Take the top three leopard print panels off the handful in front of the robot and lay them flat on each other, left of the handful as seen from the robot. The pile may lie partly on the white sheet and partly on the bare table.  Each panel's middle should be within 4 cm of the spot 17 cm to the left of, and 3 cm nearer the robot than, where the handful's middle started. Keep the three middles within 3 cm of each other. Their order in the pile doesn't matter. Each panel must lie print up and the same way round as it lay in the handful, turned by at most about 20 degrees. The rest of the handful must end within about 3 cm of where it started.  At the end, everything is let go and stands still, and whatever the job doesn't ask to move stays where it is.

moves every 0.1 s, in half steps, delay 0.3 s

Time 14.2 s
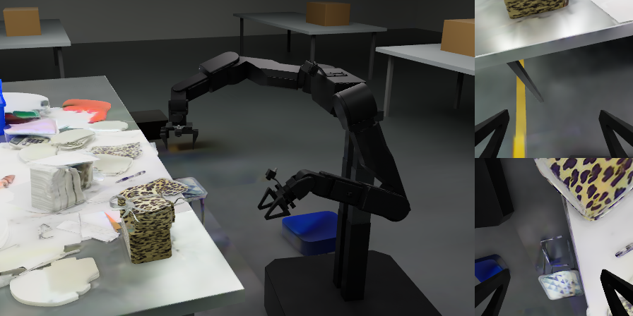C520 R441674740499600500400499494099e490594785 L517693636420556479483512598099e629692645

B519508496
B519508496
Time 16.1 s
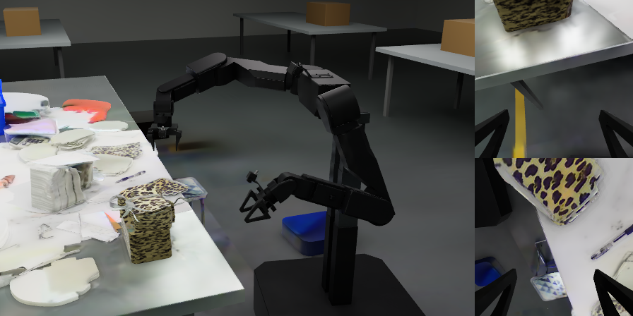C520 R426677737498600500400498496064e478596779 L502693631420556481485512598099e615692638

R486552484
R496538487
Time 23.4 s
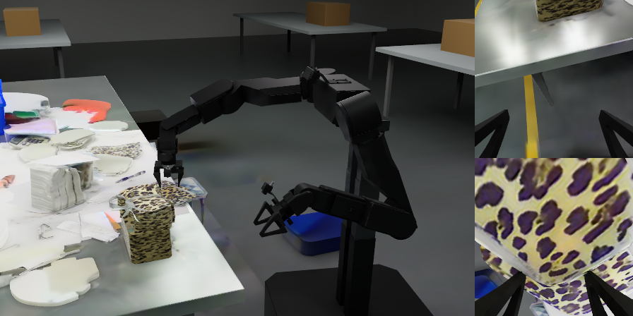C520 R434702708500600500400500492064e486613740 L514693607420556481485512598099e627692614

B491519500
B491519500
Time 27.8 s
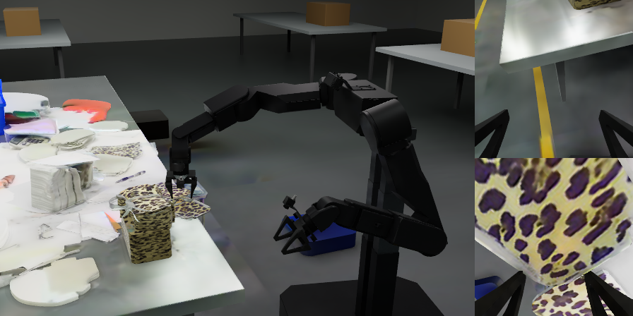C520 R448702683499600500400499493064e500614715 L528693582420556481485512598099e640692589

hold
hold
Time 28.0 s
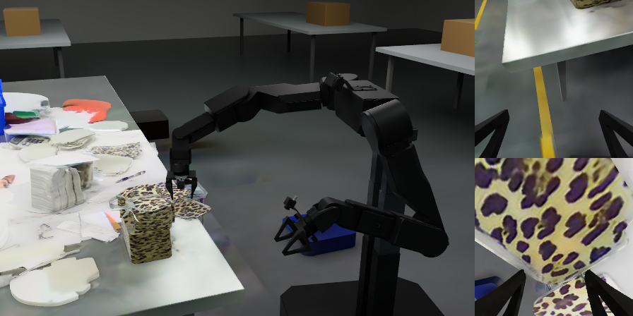C520 R449702682499600500400499493064e500614715 L528693581420556481485512598099e641692588

R497494510
R493490519
R490492527
R487496531
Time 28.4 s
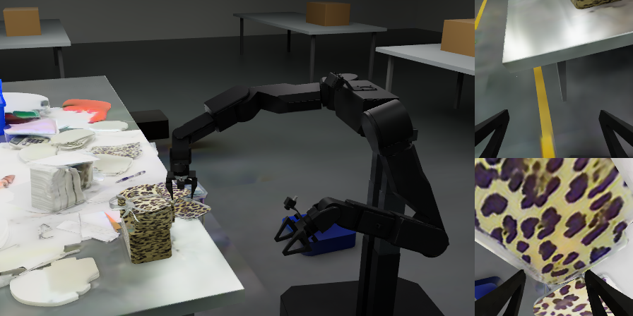C520 R449702682500600500400500492064e500614715 L528693581420556481485512598099e641692588

R485496534
R482496538502506502500
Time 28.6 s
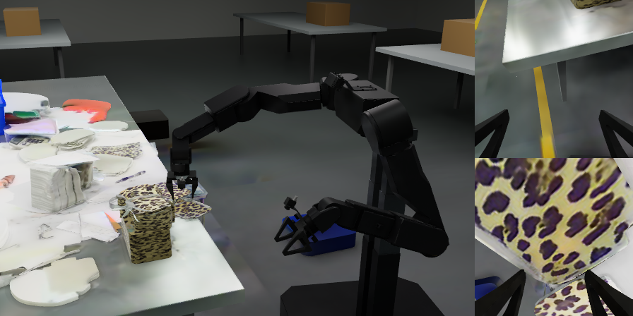C520 R449702682501600499400501490064e500613715 L528693581420556481485512598099e641692588

R482496538504506503500
R485502536504506503500
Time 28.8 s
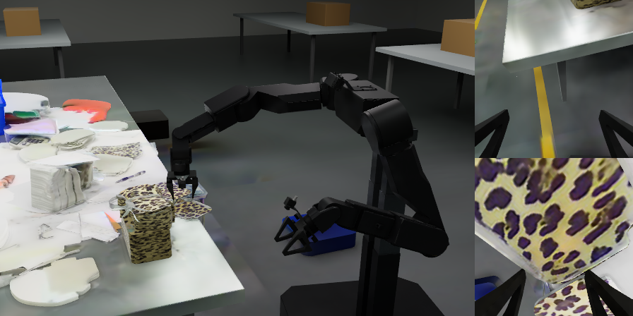C520 R449702682501600499401501489064e500613715 L528693581420556481485512598099e641692588

R487508531504506501500
R488510529502506500500
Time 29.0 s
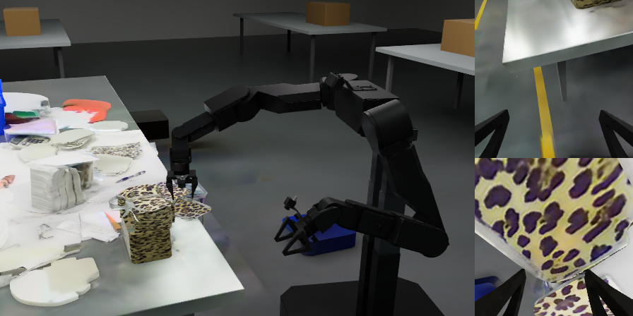C520 R449702684501600499401501490064e500613715 L528693581420556481485512598099e641692588

R489508521e501512508
R495508518e501510510
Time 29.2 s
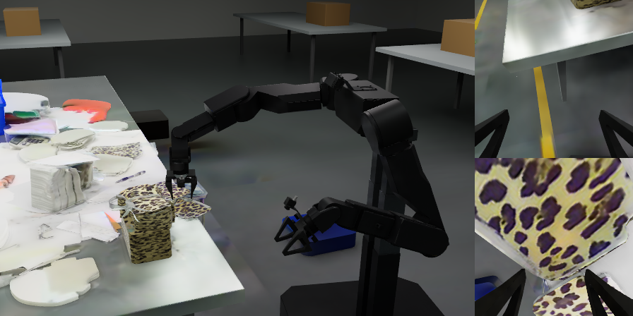C520 R448702685501600499401500490064e500614715 L528693581420556481485512598099e641692588

R499508506
R501506506
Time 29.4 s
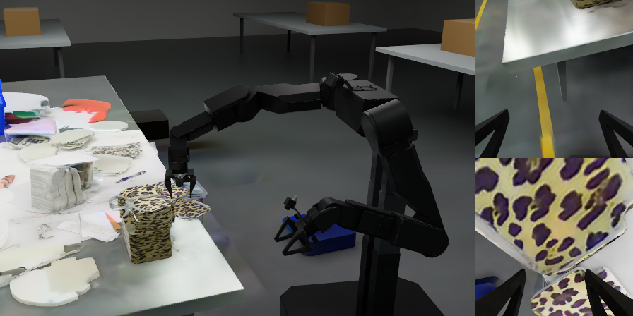C520 R446702688500600500400500490064e500614715 L528693581420556481485512598099e641692588

R501506506
R501506504
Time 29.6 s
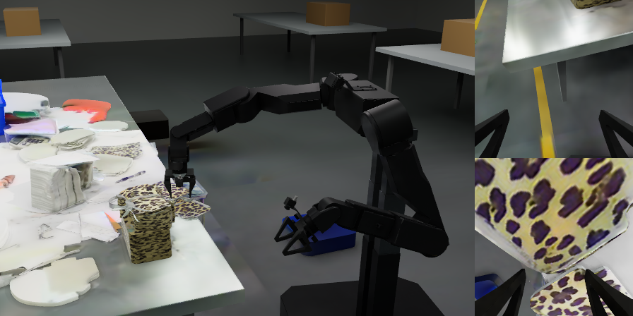C520 R446703687500600500400500491064e500614715 L528693581420556481485512598099e641692588

R501506504
R501506506
R501506506
R501504506
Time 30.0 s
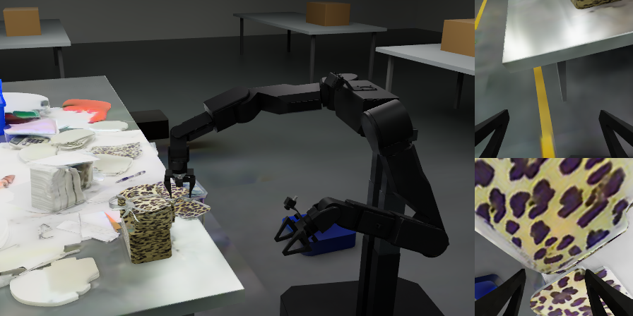C520 R446703687500600500400500491064e500615715 L528693581420556481485512598099e641692588

R501504506
R501504506
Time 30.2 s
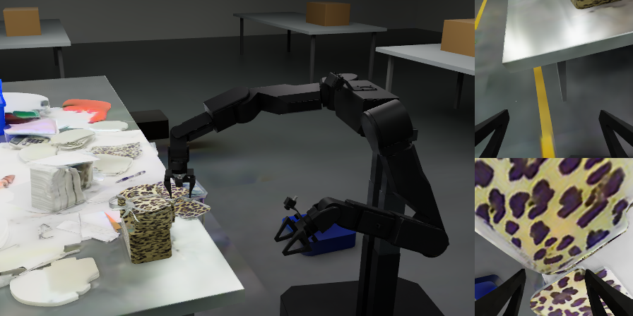C520 R446703687500600500400500492064e500615715 L528693581420556481485512598099e641692588

R501504504
R501504504
R501504504
R501502504
R501502504
hold
B502497500
B503493500
B505489500
B507485500
B508482500
R499502504 B506486500
R501502506 B504490500
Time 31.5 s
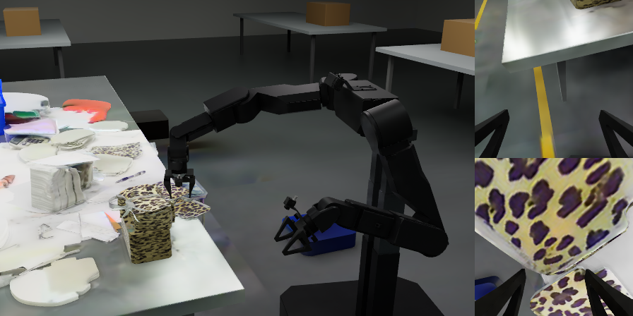C520 R446703688500600499400500492064e500615716 L528693582420556481485512598099e640692589

R499502506 B503494500
R499502506
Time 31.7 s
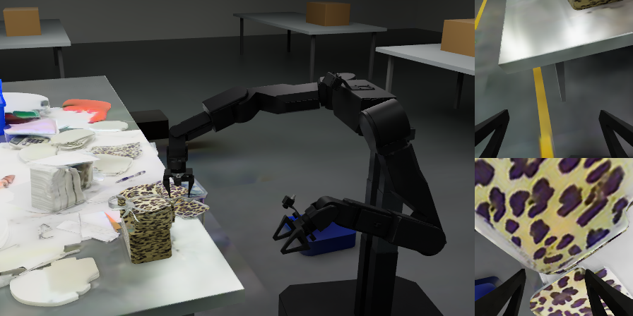C520 R445703690501600498400500492064e499615718 L526693584420556481485512598099e639692591

R499502506
R499502506
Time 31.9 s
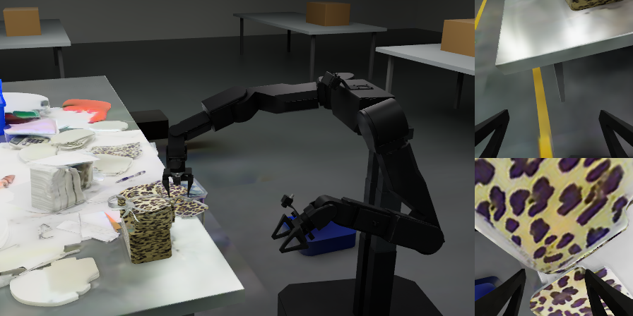C520 R444703690501600498400500492064e498615719 L526693585420556481485512598099e639692592

R499502506
R499484506
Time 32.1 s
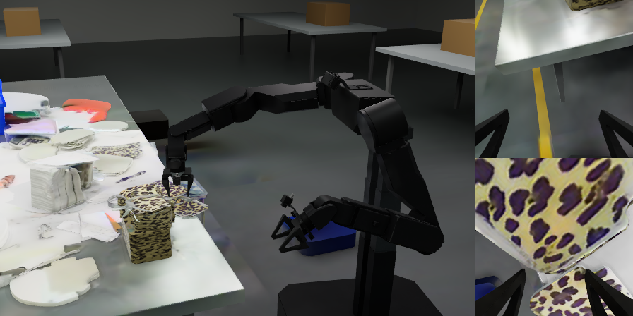C520 R444703691501600498400500492064e498615719 L526693585420556481485512598099e639692592

R499466506
R498430512500498502512
R492398513497498504512
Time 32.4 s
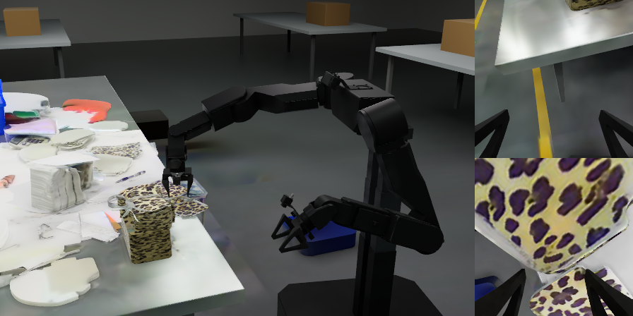C520 R444703691501600500400501492064e498615720 L526693585420556481485512598099e639692592

R482380524495496505518
R480386539495494507513
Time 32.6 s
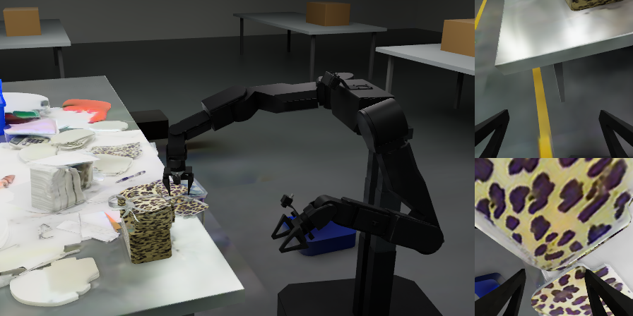C520 R446701695503600502400503494070e498613723 L526693585420556481485512598099e639692592

R485406556495496505519
R488412567497498504513
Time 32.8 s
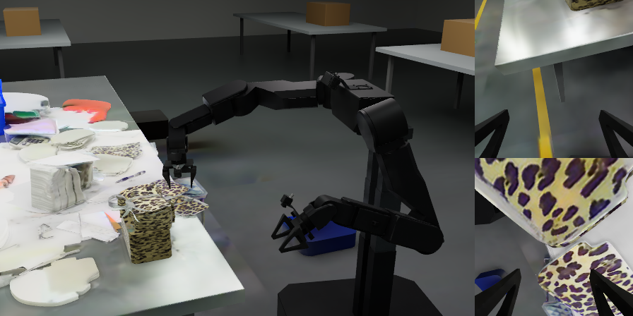C520 R445694698503600502400503494078e499609727 L526693585420556481485512598099e639692592

R485436532497498506507
R484458498497498506500
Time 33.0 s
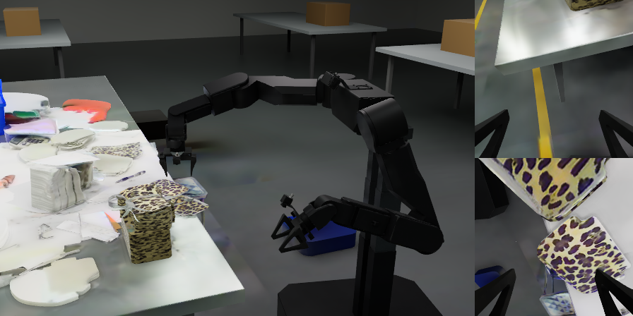C520 R445684706502600501400502493093e500603734 L526693585420556481485512598099e639692592

R491472478495496503500
R489476478495498503500
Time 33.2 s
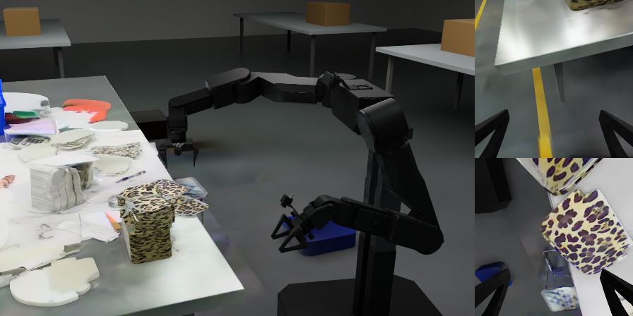C520 R444679714502600502400502494099e502601737 L526693585420556481485512598099e639692592

R489476478495498503500
R489476478495498505500
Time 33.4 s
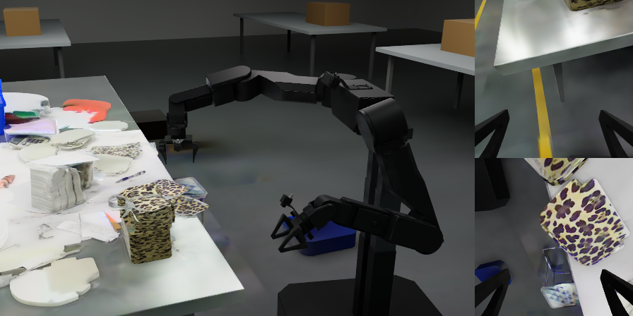C520 R444679714502600502400502494099e502600738 L526693585420556481485512598099e638692592

R493480479
R495482481
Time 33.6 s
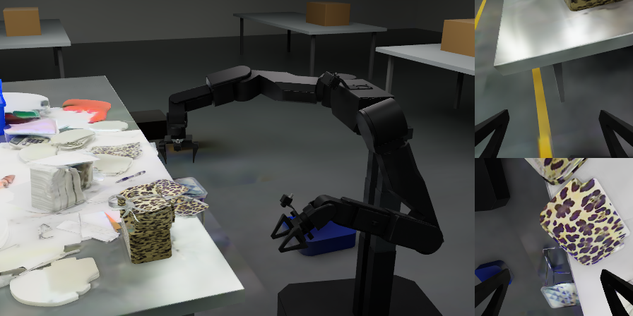C520 R444679715502600502400502494099e502600738 L526693585420556481485512598099e638692592

R498488484
R502496486
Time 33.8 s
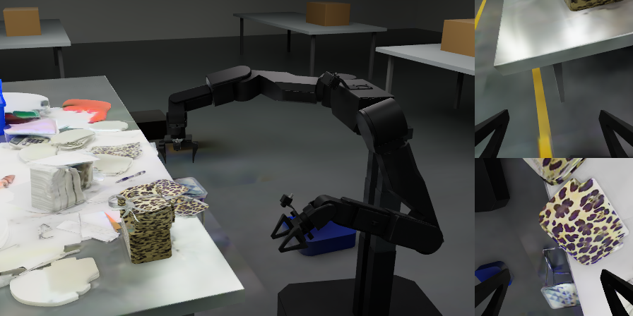C520 R443678714501600501400501494099e502599738 L526693585420556481485512598099e638692592

R501498492
hold
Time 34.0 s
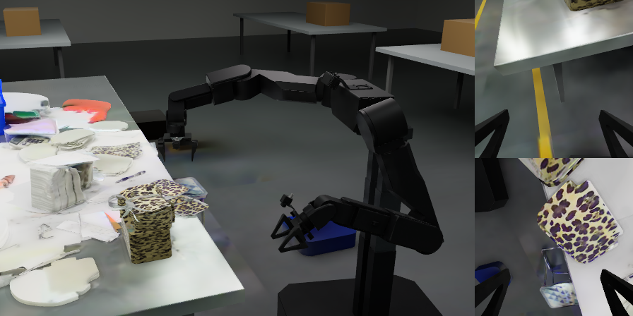C520 R443677713500600501400500493099e502599738 L526693585420556481485512598099e638692592

hold
hold
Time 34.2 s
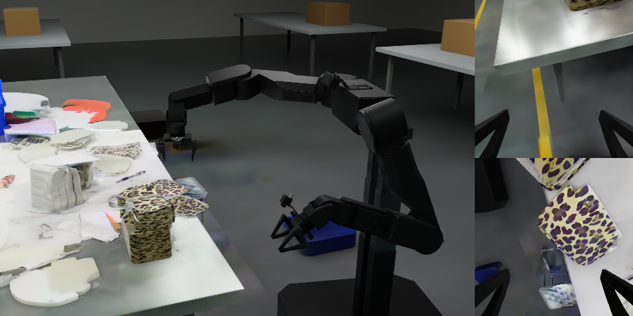C520 R443677712500600500400500493099e502599738 L526693585420556481485512598099e638692592

hold
hold
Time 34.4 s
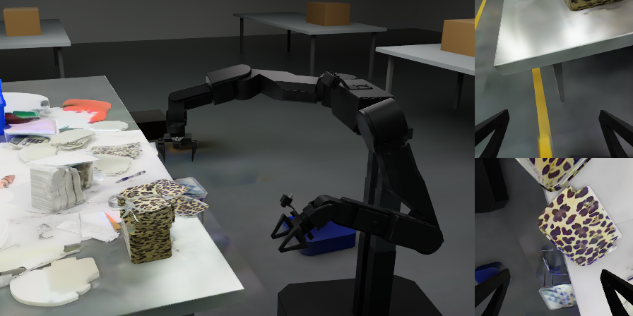C520 R443677712500600500400500493099e502599738 L526693585420556481485512598099e638692592

hold
hold
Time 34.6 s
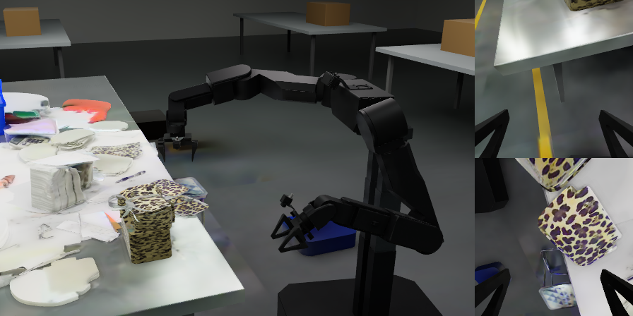C520 R443676712500600500400500493099e502598738 L526693585420556481485512598099e638692592

hold
hold
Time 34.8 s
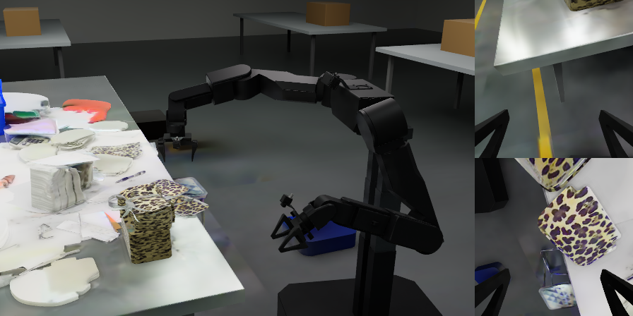C520 R443676712500600500400500493099e502598738 L526693585420556481485512598099e638692592

hold
hold
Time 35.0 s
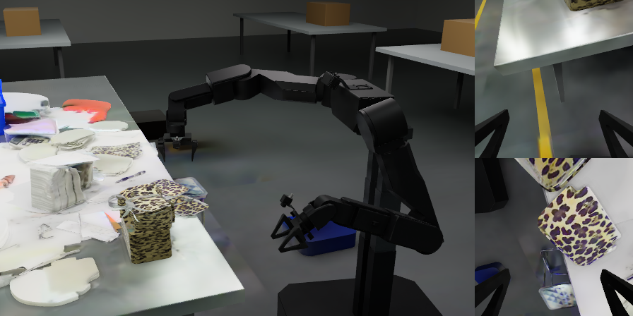C520 R443676712500600500400500493099e502598738 L526693585420556481485512598099e638692592

hold
hold
